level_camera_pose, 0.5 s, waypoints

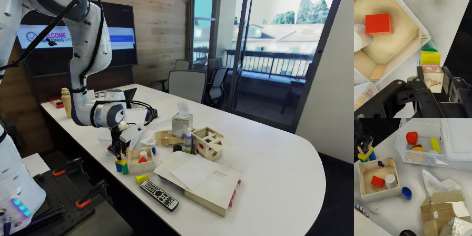R -282 542 702, -5 100 2, -47 0 -88, 29. Camera 647, 0 43 90, 100 1 0
R430635426495600502453500412029

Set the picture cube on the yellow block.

R429636425496600502453500412046
